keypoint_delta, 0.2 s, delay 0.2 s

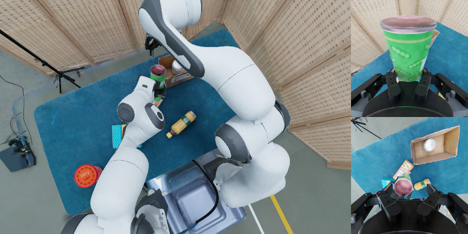R -50 714 411, -11 96 -26, 98 14 13, 85. L -92 864 322, 23 78 58, 93 0 -37, 58. Camera 1101, 0 98 19, 100 0 0

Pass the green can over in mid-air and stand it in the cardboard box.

R494494481496492487495497484 L505494506468496516543497488
